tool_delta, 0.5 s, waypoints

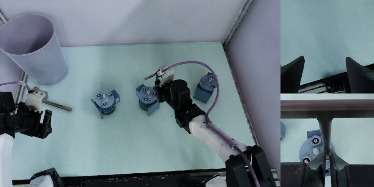R 80 751 437, -47 36 81, 87 0 50, 7. L -365 750 255, 14 87 47, 96 0 -29, 70. Camera 926, 2 88 47, 100 -2 0

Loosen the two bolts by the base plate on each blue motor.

R501503502494504501493 L500500500500500500501
